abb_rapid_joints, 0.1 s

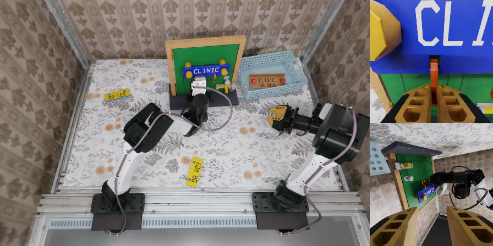R joints -30 104 56 -60 -80 78, 309 -295 144, 45 88 -18, -88 47 12, 38. L joints -47 130 72 58 -49 -1, 478 -4 151, 100 6 -1, 6 -100 2, 6. Camera -181 22 950, 49 3 -87, 0 -100 -3
T_ROB_R: MoveAbsJ [-29.9,103.9,56.5,-60.1,-79.7,78.4], vmax, fine, tool0;
T_ROB_R: g_MoveTo 37.6;
T_ROB_L: MoveAbsJ [-46.8,129.8,72.1,58.0,-49.4,-0.7], vmax, fine, tool0;
T_ROB_L: g_MoveTo 5.5;

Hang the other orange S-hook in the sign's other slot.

T_ROB_R: g_MoveTo 38.5;
T_ROB_L: MoveAbsJ [-46.8,129.8,71.8,58.3,-49.4,-0.7], vmax, fine, tool0;
T_ROB_L: g_MoveTo 24.5;
